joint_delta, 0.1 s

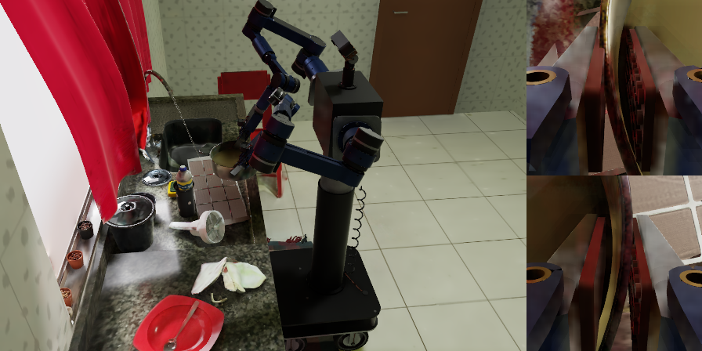R joints 28 69 -114 -95 -86 -60, 375 -96 377, 50 -5 -86, -11 -99 0, 8. L joints -27 64 -111 107 -81 76, 396 95 377, 64 -7 -76, -10 -99 1, 7. Torso joints 178. Base. Camera 456 1574 1360, -9 -82 -56, -99 11 0

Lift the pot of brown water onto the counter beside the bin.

R500500500500500500492 L500500500500500500493 B500510504
